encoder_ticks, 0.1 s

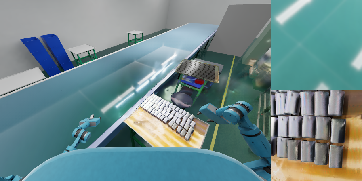R joints 118 -66 68 112 24 -107 -109, 436 -499 264, 38 -2 -92, -63 -74 -24, 72. L joints -80 -90 105 -101 18 46 -22, 534 417 96, 74 1 -68, 1 -100 0, 72. Torso joints 432. Base. Camera 58 0 905, 73 2 -68, 0 -100 -3
3388,1296,2825,3326,2322,828,813,72,1133,1029,3242,903,2251,2570,1798,72,432,0,0,2048

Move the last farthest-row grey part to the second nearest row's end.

done
